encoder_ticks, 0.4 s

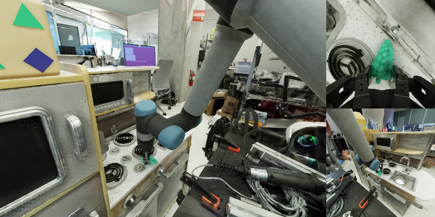R joints -184 -41 111 -172 -99 127, 601 56 39, 18 -17 -97, -72 65 -24, 38. Camera 229 398 484, 59 -72 -36, -76 -65 4
-43,1583,3316,95,924,3498,38

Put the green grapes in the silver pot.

-57,1527,3310,186,946,3487,0
